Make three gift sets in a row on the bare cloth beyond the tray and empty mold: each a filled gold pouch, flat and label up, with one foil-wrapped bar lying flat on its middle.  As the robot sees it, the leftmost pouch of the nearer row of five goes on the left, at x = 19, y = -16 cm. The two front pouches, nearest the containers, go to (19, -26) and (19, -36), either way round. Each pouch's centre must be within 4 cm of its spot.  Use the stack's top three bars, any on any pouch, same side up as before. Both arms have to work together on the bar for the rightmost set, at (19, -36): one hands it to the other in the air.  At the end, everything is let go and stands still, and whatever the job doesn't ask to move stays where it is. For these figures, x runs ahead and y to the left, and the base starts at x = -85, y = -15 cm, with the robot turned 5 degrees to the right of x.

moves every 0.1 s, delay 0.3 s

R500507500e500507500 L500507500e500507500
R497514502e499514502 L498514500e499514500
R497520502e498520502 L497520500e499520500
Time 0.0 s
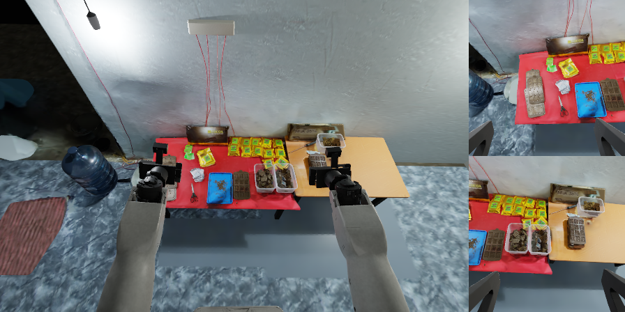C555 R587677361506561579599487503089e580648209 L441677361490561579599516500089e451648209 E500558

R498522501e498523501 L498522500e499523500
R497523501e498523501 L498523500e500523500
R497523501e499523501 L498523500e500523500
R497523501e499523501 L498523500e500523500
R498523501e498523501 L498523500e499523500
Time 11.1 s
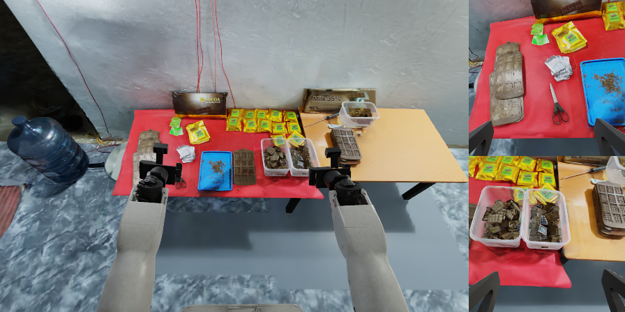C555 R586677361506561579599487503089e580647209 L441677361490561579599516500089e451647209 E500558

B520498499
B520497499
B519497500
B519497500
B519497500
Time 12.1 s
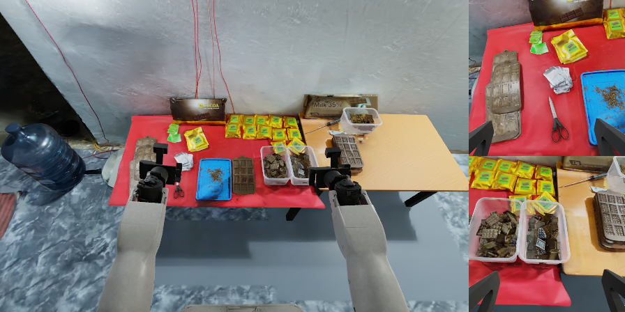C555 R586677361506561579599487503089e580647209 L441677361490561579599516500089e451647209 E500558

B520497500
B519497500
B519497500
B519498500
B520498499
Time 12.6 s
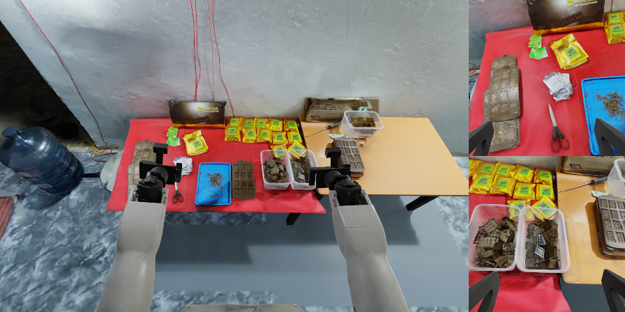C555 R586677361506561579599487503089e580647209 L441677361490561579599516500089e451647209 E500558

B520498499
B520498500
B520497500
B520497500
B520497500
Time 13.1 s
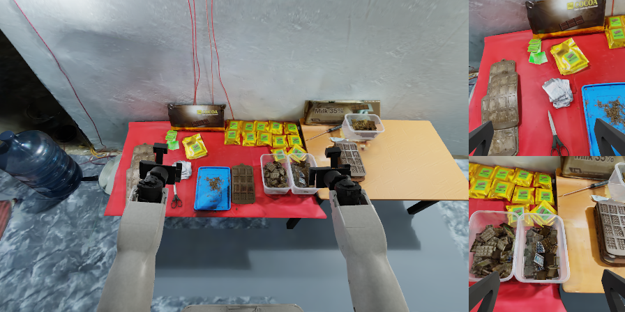C555 R586677361506561579599487503089e580647209 L441677361490561579599516500089e451647209 E500558

B520497499
B519498500
B519498500
B519498500
B520497500
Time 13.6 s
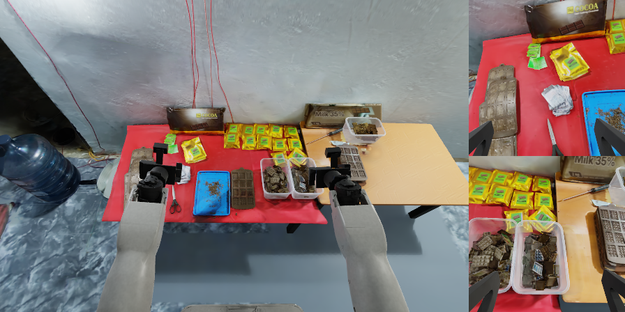C555 R586677361506561579599487503089e580647209 L441677361490561579599516500089e451647209 E500558

B520497499
B520497499
B520497500
B519498500
B519498500
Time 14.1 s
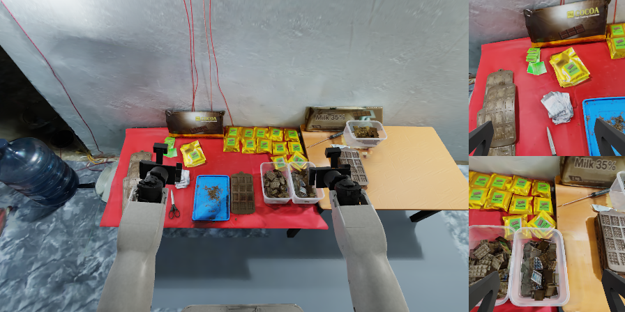C555 R586677361506561579599487503089e580647209 L441677361490561579599516500089e451647209 E500558

B519498500
B520498499
B520497499
B520497500
B520497500
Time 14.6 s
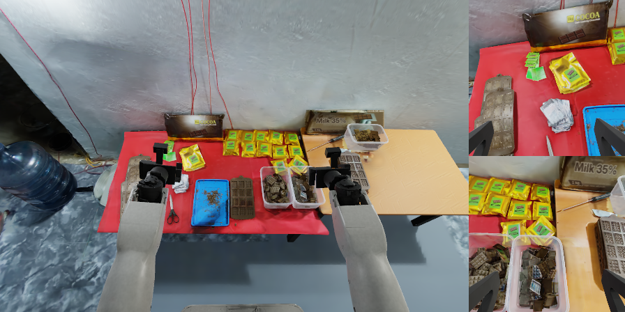C555 R586677361506561579599487503089e580647209 L441677361490561579599516500089e451647209 E500558

B520497500
B519498500
B519498499
B519498499
B520498500
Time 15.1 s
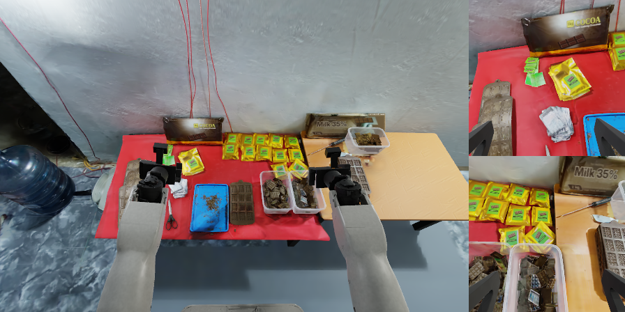C555 R586677361506561579599487503089e580647209 L441677361490561579599516500089e451647209 E500558

B520497500
L499502499 B520497500
B520497500
L500502500 B519497500
B519498499
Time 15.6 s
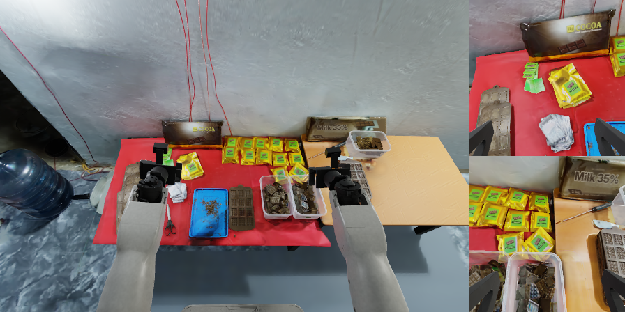C555 R586677361506561579599487503089e580647209 L441677361490561579599516500089e451647209 E500558

B519498499
B520498500
B520498500
L500502500 B520497500
B520497500
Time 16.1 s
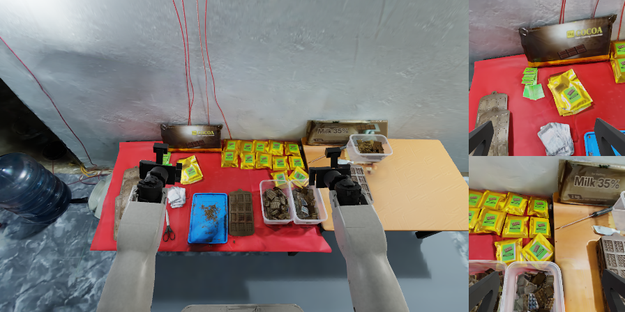C555 R586677361506561579599487503089e580647209 L441677361490561579599516500089e451647209 E500558

L500502500 B520497500
B520497499
B520498499
B519498500
B519498500
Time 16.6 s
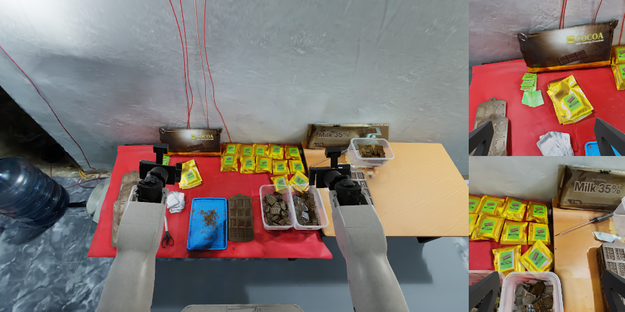C555 R586677361506561579599487503089e580647209 L441677361490561579599516500089e451647209 E500558

B519498500
B519497499
B520497499
B520497500
B520497500
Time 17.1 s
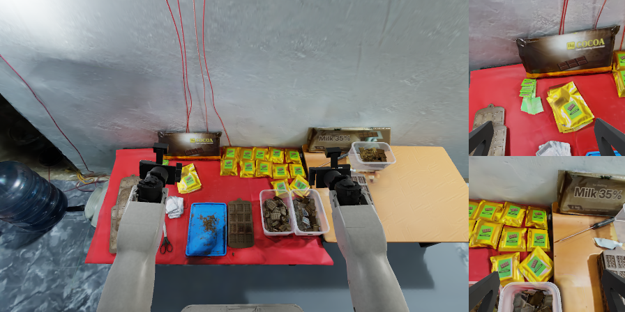C555 R586677361506561579599487503089e580647209 L441677361490561579599516500089e451647209 E500558

B520498500
B520498500
B520498499
B519498499
B519497500
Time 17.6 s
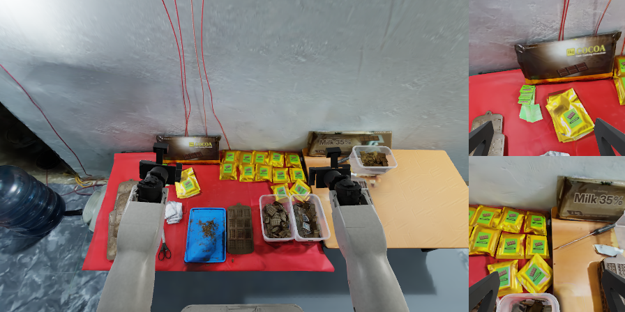C555 R586677361506561579599487503089e580647209 L441677361490561579599516500089e451647209 E500558

B519497500
B520497500
B520497500
B520498500
B520498500
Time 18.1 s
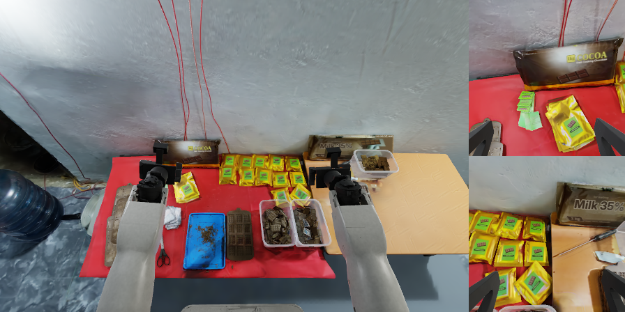C555 R586677361506561579599487503089e580647209 L441677361490561579599516500089e451647209 E500558

B520498499
B520498499
B520497500
B519497500
B519497500
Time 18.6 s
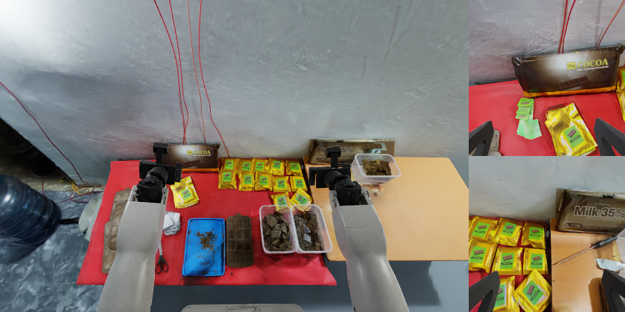C555 R586677361506561579599487503089e580647209 L441677361490561579599516500089e451647209 E500558

B519497500
B519498500
B520498499
B520498499
B520498500
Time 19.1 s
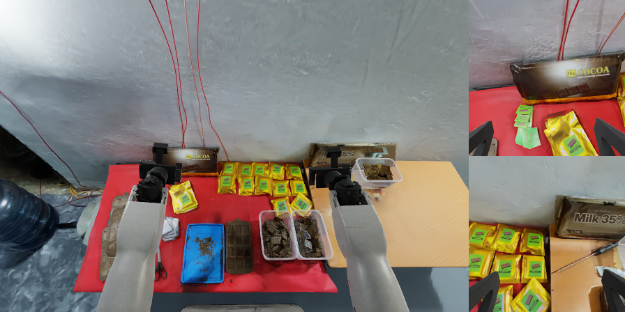C555 R586677361506561579599487503089e580647209 L441677361490561579599516500089e451647209 E500558

L501502499 B520497500
B520497499
L500502500 B520497500
R500502499 B519497500
B519498500
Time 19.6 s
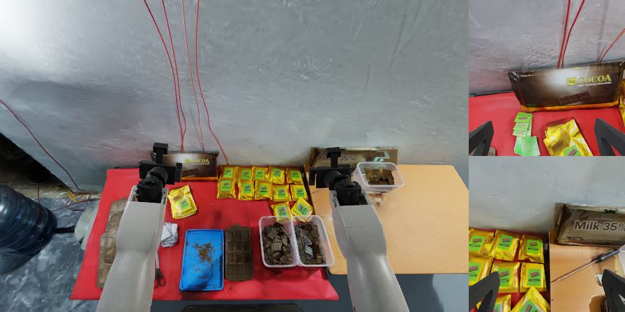C555 R586677361506561579599487503089e580647209 L441677361490561579599516500089e451647209 E500558

R500502500 B514498500
R500502500 L500502500 B510499500
R500502500 L500502500 B505499499
hold
hold
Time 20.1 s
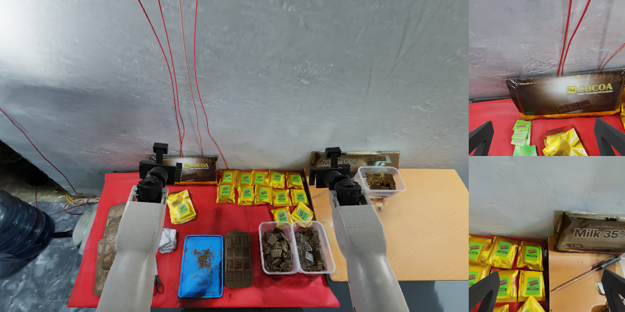C555 R586677361506561579599487503089e580647209 L441677361490561579599516500089e451647208 E500558

L500502499
hold
R499504499498501501500 L503504500498499498500
R498506498497503503500 L505505501497497497500
R493514495491506507500 L513514502491493491500
R489522493486509511500 L523522503485490486500
R483527492485508511500 L534528505484491485500
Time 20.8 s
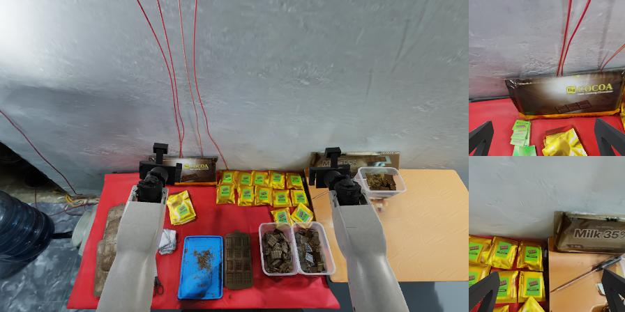C555 R586678361506562578599488502089e579647210 L441677361490562578599515501089e453647210 E500558

R481528492486506510500 L538527507485494487500
R482530490489501506500 L536530506488500492500e514499523
R485531490491496502500 L532530506491504496500e490500517
R491531488491491498500e574497501 L525530505493508501500
R495534487489488496500e590492508 L516532503492509504500e461498518
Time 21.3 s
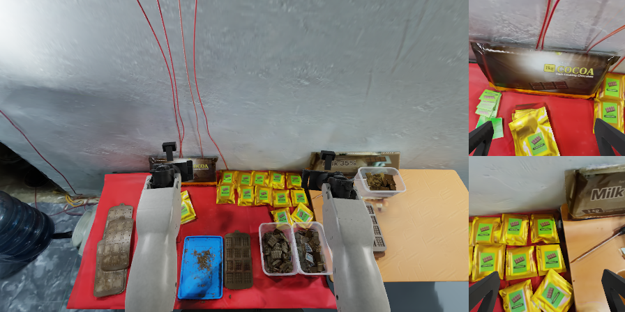C555 R581689357504578562600502492089e570647214 L453689362495580560599497512089e466647220 E500558

R496539484486487495500e596485519 L515531504492510505500
R494542484483486495500e598478531 L520528507492511504500
R492546481480486496500e596472543 L517527508492509505494
R494550479478488496500e588468552 L519527508492507504494
R498553477475491495500e577465560 L519528509492506504495
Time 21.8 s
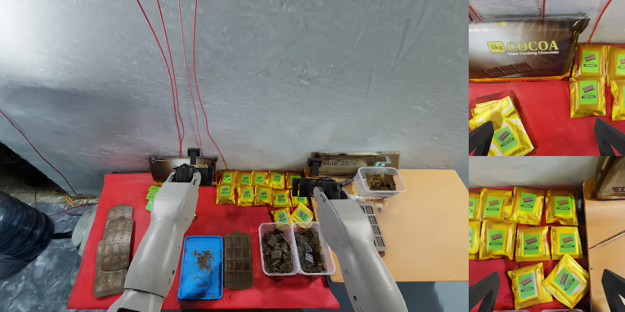C555 R573699353497585552600502502089e588646217 L470704363504588547600497497089e455645229 E500558

R503553478473494495500e563464565 L521528509491505504500
R507550480474498494500e543468564 L525527508490504504500e505486543
R507547484476501494500e525473561 L524525510491502504500
R505543487480503495500e508482550 L522525512495498502500
R499541489484505496500e495490539 L528526510497496500500
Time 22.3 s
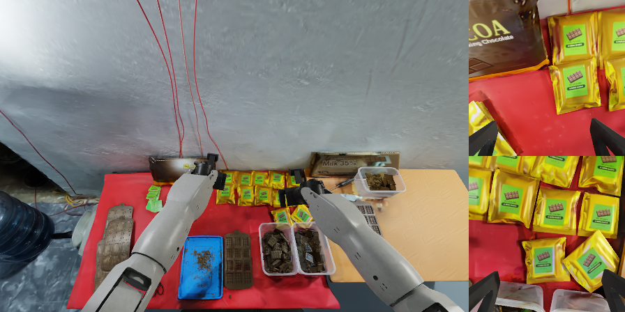C555 R562715345492595529599504516089e608638232 L483720363504595531599501484082e450640245 E500558

R497537495490506498500e486497528 L532528504502495497500e528496514
R494529501495506499500 L528531501507493496500e522499505
R496525502496506499500 L512529499508492497500
R494525499496505498500e483501517 L499529498506492500500
R496518500497504499500e492497517 L497521497503495501500
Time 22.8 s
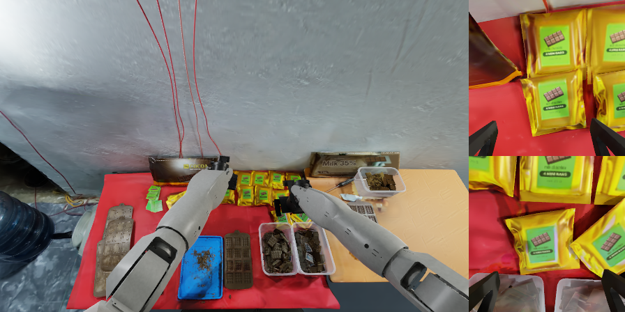C555 R562733338498600505600501509089e609632249 L495732368503596528599500489082e461635258 E500558

R500507506 L500513497501497501500
R503500510 L506504500
R502500505 L506500502
R501502501 L503500502
R500502500
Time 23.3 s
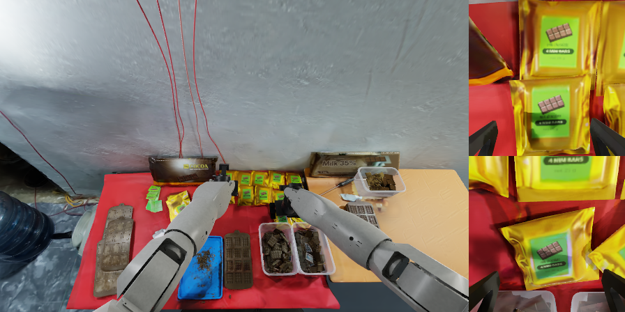C555 R560741337499600500600501503089e603633254 L494742367500594535600501498082e466635258 E500558

R500502500
R500502500
hold
R500502500
R500502500
R500502500
R500502500
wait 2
L500503500
L501504500500501500500
L501509500
Re508494509 L501512500
Re510492511 L501514500
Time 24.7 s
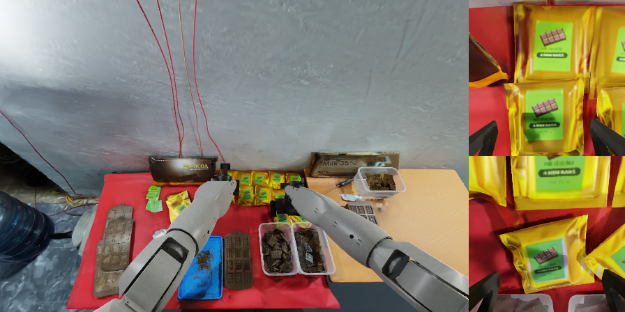C555 R560741339500600500600500503089e603632255 L495742368500593536600501499082e467635259 E500558

R504499503 L503513500
R505497508 L503512501
L503512501
R497505494e507493510 L502509501
R497504496e508492512 L502506500
